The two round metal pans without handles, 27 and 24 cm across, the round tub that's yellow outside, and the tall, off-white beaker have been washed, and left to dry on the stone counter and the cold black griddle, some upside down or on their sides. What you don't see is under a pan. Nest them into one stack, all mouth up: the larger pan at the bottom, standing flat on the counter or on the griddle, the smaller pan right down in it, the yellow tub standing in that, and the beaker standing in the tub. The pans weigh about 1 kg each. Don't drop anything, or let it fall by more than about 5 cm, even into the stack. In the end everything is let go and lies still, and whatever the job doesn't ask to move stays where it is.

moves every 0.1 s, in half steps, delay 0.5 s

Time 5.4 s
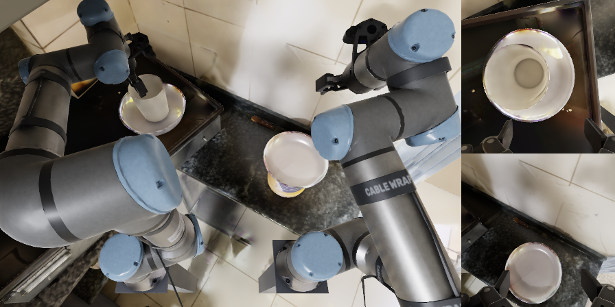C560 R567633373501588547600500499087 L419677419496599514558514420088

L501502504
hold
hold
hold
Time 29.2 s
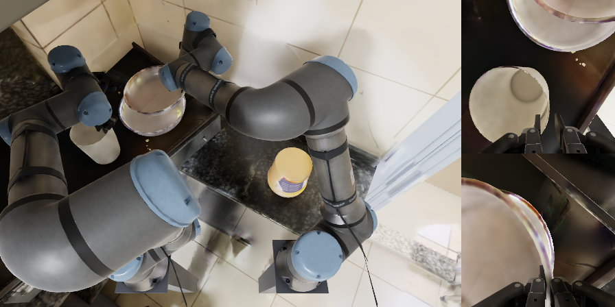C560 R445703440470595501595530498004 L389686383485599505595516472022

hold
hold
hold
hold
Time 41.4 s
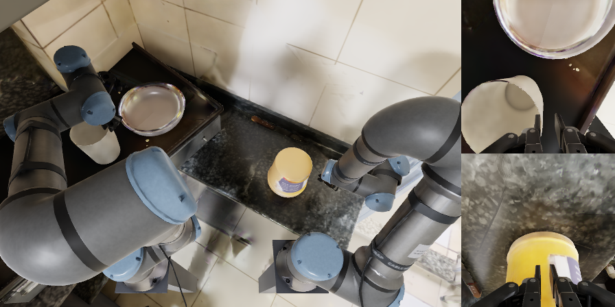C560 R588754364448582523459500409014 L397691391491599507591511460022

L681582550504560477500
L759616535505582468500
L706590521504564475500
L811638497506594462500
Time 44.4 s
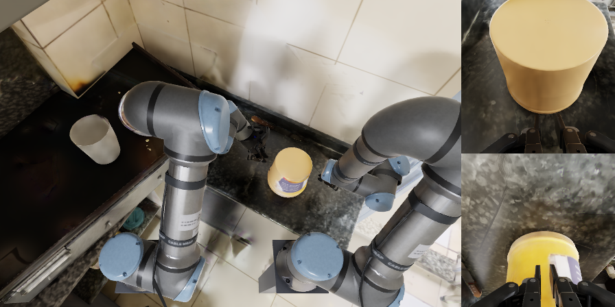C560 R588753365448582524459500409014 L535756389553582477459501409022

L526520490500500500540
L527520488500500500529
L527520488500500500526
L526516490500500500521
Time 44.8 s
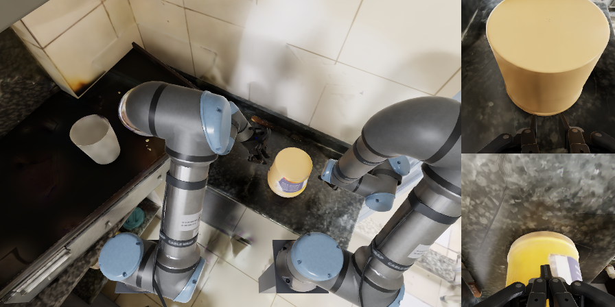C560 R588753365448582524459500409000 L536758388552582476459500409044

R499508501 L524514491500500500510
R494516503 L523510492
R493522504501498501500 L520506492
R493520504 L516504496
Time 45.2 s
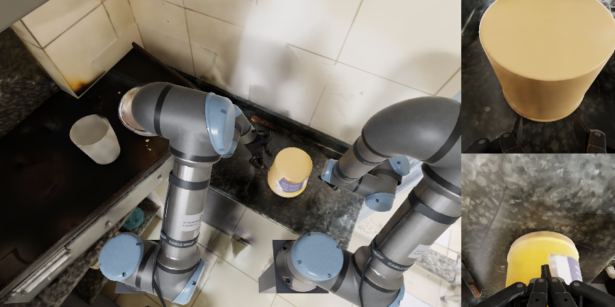C560 R588753365448582524459500409000 L539760386552582476459499409077

R491520503 L513502496
R493518504 L513500496
R493518504 L513500496
R493518504 L513498496
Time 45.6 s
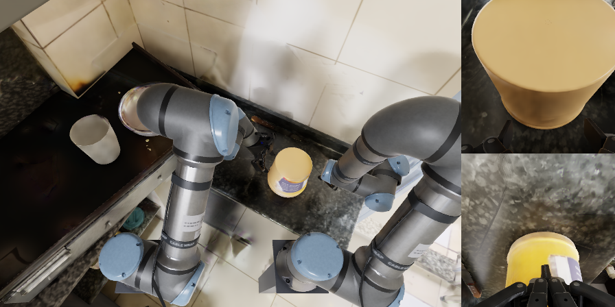C560 R588754365448582524459500409000 L542762385552582476459499409087

R493516504 L511498498
R493512504 L511498498
R490508504 L511498498
R488506505 L511500498
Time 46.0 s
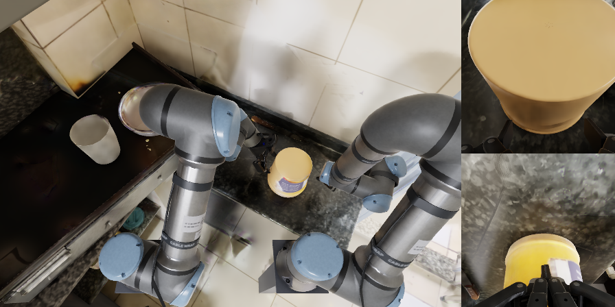C560 R587757365447582524459500409000 L544762384552582476459499409087

R488504505 L511500498
R488504505 L511500498
R491504505 L510498499
R493502504 L507498499
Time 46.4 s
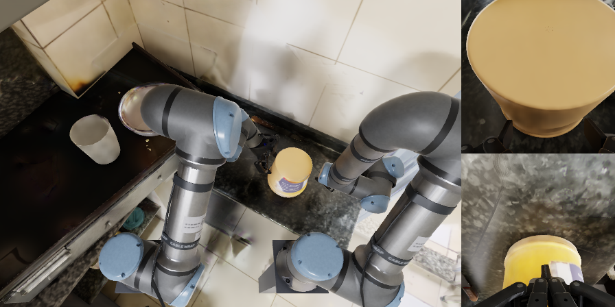C560 R586759365447582524459500409000 L545762383552582476459499409087

R493502504 L506498500
R493500504
R493500504
R493500504
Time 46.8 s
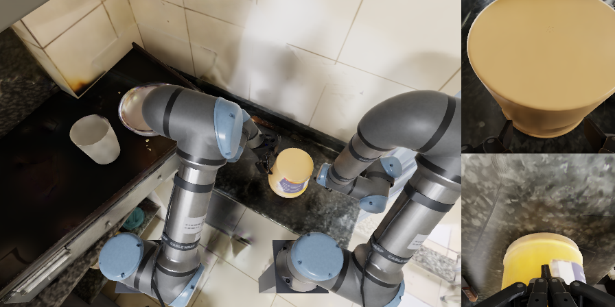C560 R585759366447582524459500409000 L546762383552582476459499409087

R493500504
R491500503
R491500503
R491500503
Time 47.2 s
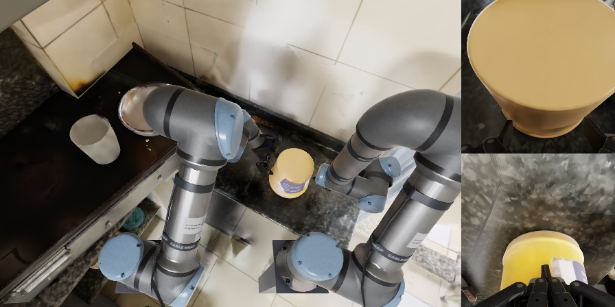C560 R584760366447582524459500409000 L546762383552582476459499409087

R493498504
R493498504
R493498504
R493500504
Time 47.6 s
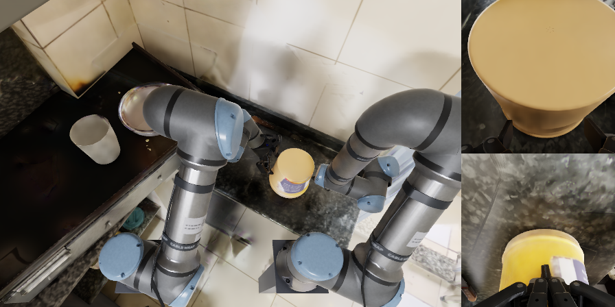C560 R583760367447582524459500409000 L547762383552582476459499409087

R493500504
R494500503
R494500503
R494498500
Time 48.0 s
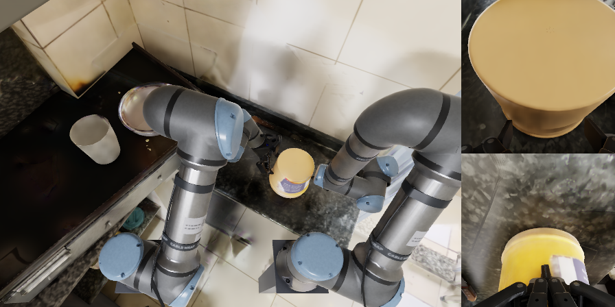C560 R583760367448582524459500409000 L547762383552582476459500409088

R494498500
R494498500
R494498500
R496498501
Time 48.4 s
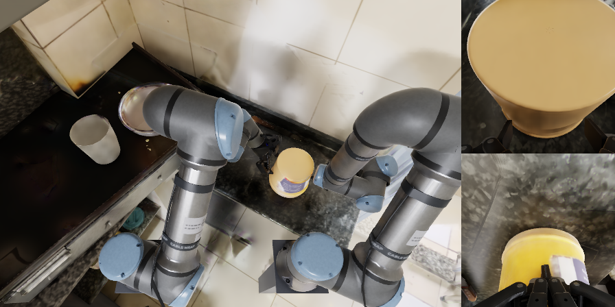C560 R582760367448582524459500409000 L546762383552582476459500409088

R496498501
R496498501
R496498501
R496498501
R496496501 L501496499
R494492503 L503492497
R494484503 L503486497
R494476503 L503478497
R494466503 L503466497
R494460503 L503458497
R493456504500500503500 L501454499
R491452505 L500452500
R486452508501500504500 L494452503499500496500
R483452511503500506500 L491452505
R475456515503500506500 L486454508497500494500
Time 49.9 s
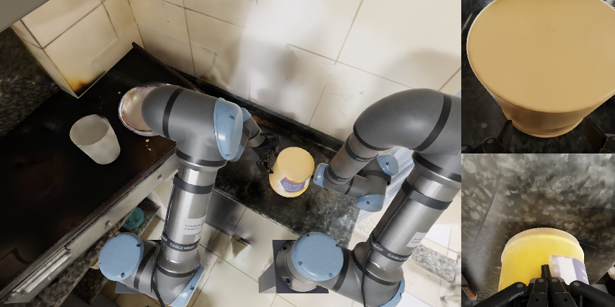C560 R582757367448582524459500409000 L546760383552582476459499409088

R472460517504500507500 L481458512499500493500
R467464520504498507500 L478462515499500493500
R465466521504498507500 L475464518499500493500
R462468524504498507500 L474466519499500493500
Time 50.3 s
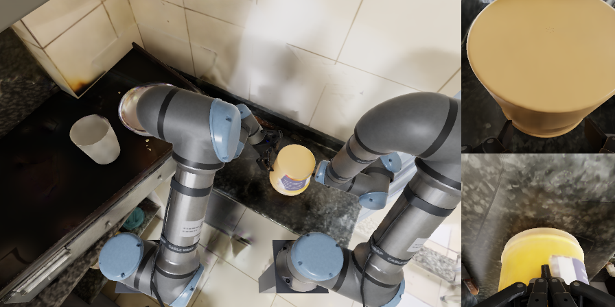C560 R582752367447582524459500409000 L546755384552582476459499409088

R462468524504500507500 L471468519497500491500
R462470524504500507500 L471468519497500491500
R461470526505500506500 L471468519497500491500
R461470526507500507500 L471468519497500491500
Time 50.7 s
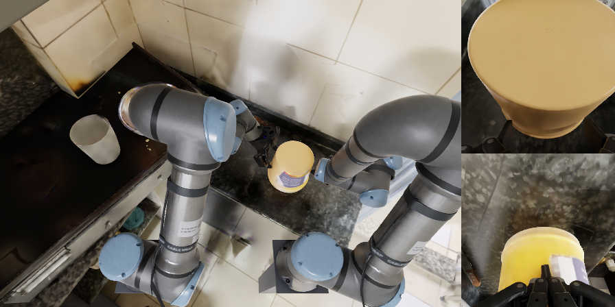C560 R579748369446580525459500409000 L543750386554581476459500409088

R461468526507498507500 L471470519500500492500
R461468526507498507500 L471470519500500492500
R461468526507498507500 L471470519500500492500
R462468524508500506500 L472470520499500490500
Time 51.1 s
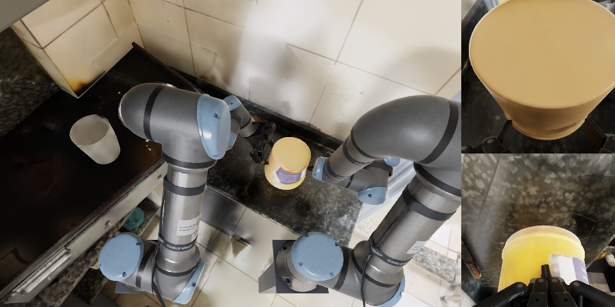C560 R575745372444579525459500409000 L539747388556579475459500409088

R464470526508500506500 L472468520499500490500
R464470526508500506500 L472468520500500489500
R462470527510498507500 L472468520500500489500
R461468526510498507500 L472468520500500489500
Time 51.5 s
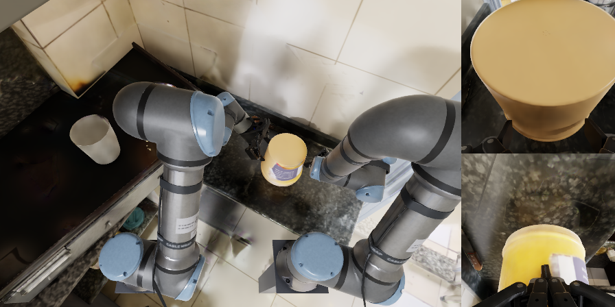C560 R571741375442577527459501409000 L536744391559577475459501409088

R461468526510498507500 L471468519500502489500
R461468526510498507500 L471470519502502490500
R461468526511498506500 L472468520503502489500
R461468526511498506500 L472468520503502489500
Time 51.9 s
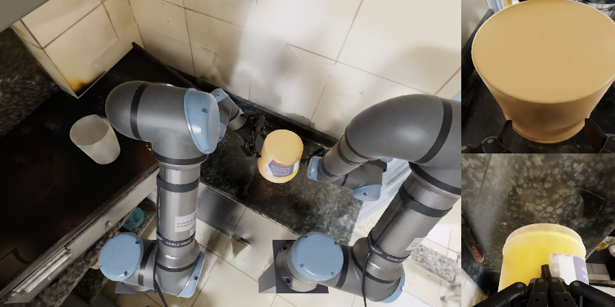C560 R567738377440575529459503409000 L532741394561575475459503409088

R461468526511498506500 L472470520502500487500
R461468526511498506500 L471470519502500487500
R461470526512498508500 L472470517503500486500
R464472523511498506500 L475470518503502489500
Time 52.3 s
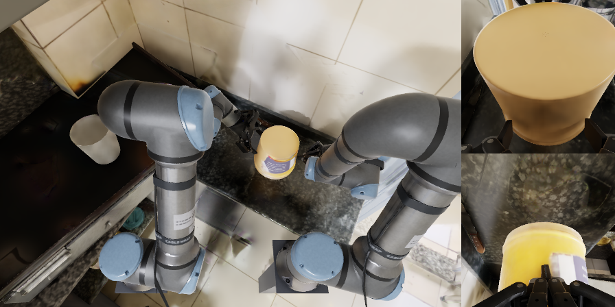C560 R563735380438572532459505409000 L528738396564572475459505409088

R467474520511498506500 L477472516503502489500
R472478517510498505500 L483478511502502490500
R477480516508498503500 L487482509503500492500
R483486511506500503500 L493486504502500493500
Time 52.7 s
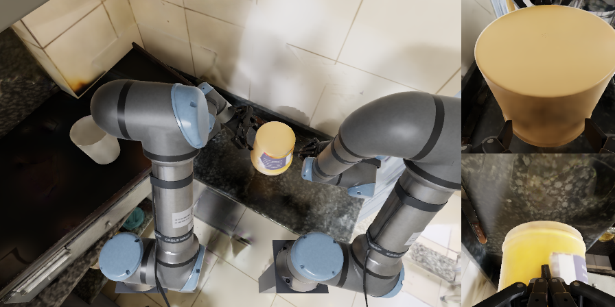C560 R559732383437570535459508409000 L524734399568570476459508409088

R487490507 L496490501
R490492504 L500494497
R491494503 L502496496
R494496503 L502496496
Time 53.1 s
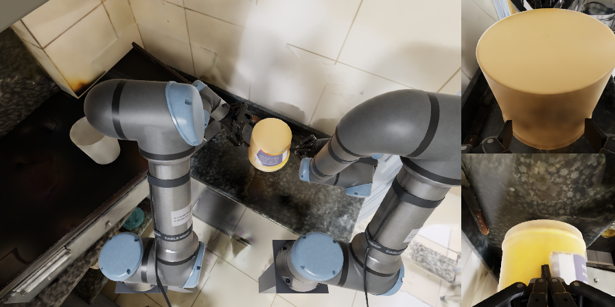C560 R556730385436567537459511409000 L521732401570567477459511409088

R494496503 L503496494
R494496503 L503496494
R494496503 L504496496
R494496503 L504496496
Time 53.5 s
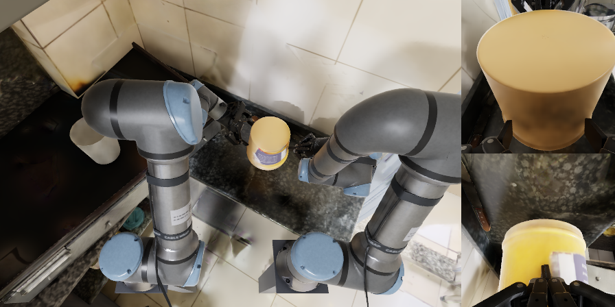C560 R555729386436566538459512410000 L520731402571566477459512409088

R494496503 L504496496
R494494503 L504496496
R494494503 L504496496
R494494503 L504496496
R493492504504498502500 L500494497
R490492504 L499492499
R484486509506498503500 L493488504502502496500
R478484512508498503500 L488484508502502493500
R474478516510498505500 L483480511505502490500
R470476520513498505500 L478476515505502487500
R465472521515496505500 L474472516506502486500
R462470524515496505500 L472470517506502486500
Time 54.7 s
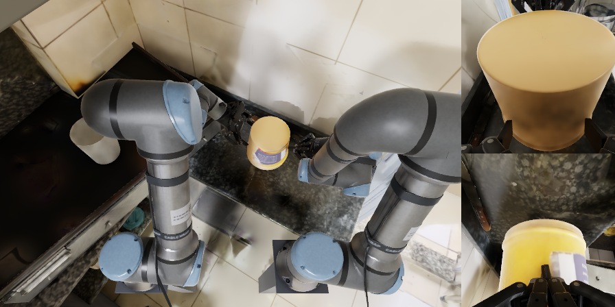C560 R555729386435566539459513410000 L520731402571566477460513409088

R462470524518496505500 L471470519508502485500
R462470524518496505500 L472470520508502485500
R461470526518496505500 L472470520508502485500
R461470526518496505500 L472470520509502483500
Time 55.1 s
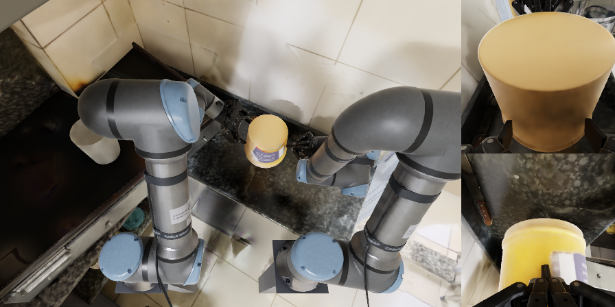C560 R552727388434563541459515410000 L518729404574564478459516410088

R461470526520496504500 L471468519509502483500
R461468526520496504500 L472468520509504483500
R460468524520496504500 L471468519511504482500
R460468524521496505500 L472468520511504482500
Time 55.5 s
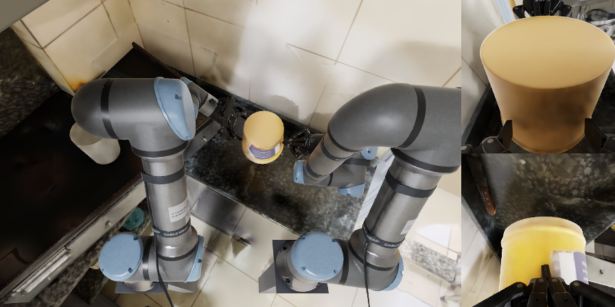C560 R548724391433560544460521411000 L514725407577560479460521411088

R461470526523496504500 L472468520511504482500
R461470526523494504500 L472468520511504482500
R461470526523494504500 L471468519512504481500
R461470526524494502500 L471470519512504481500
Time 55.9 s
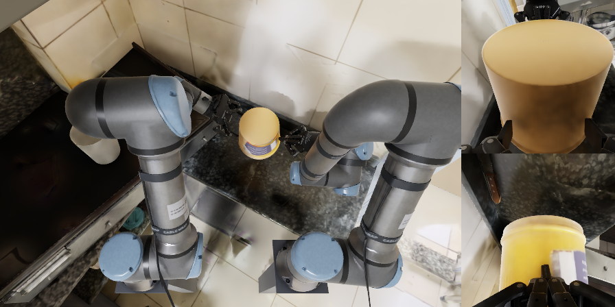C560 R544720394432555548461527412000 L510722409581555481460527412088

R460470524524494502500 L471470519513504482500
R460468524524494502500 L471470519513504482500
R461470523525494501500 L472472520515506481500
R461470523525494501500 L472472520515506481500
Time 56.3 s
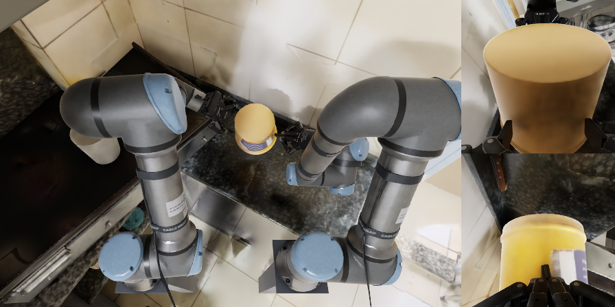C560 R540717396430550551461534414000 L506719412584550482461534414088

R461470523525492501500 L472472520515506481500
R461470526525492501500 L471472519515506481500
R461470526525492501500 L471470519516506479500
R461470526528492501500 L471470519516506479500
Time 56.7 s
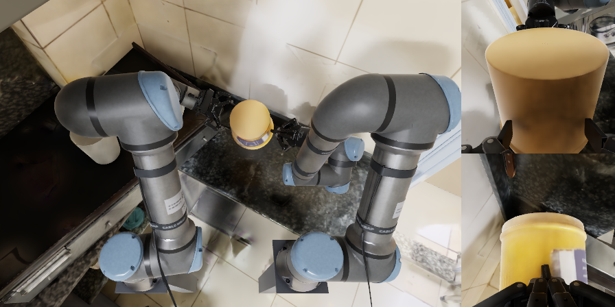C560 R536714399429545555463542417000 L503715415588545483463542417088

R460470524528492501500 L471472519516506479500
R460470524528492501500 L471472519516508479500
R460470524530490500500 L471472519518508481500
R460472524528490498500 L471472519519508479500
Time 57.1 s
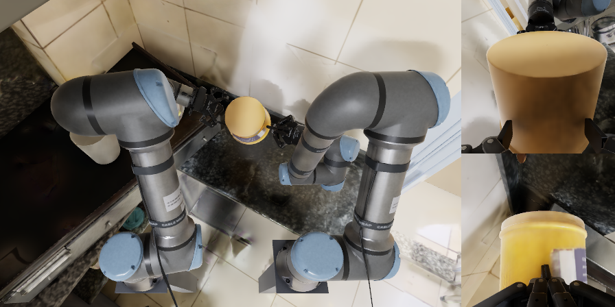C560 R532711402428539557465550421000 L499712418591539484464550421088

R460472524528490498500 L471472519519508479500
R460472524530490497500 L471472519519508479500
R462474521528490498500 L474474516518508481500
R465476519526492498500 L477476516516508482500
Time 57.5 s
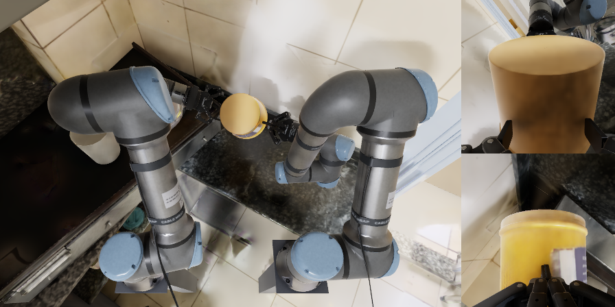C560 R528708405426532559467559426000 L495708420593532484467559427088

R471480516523492498500 L481480512513508485500
R476482512517494498500 L486484508510506488500
R481488509513494499500 L493488504506504492500
R486492505507496499500 L496492501504502496500
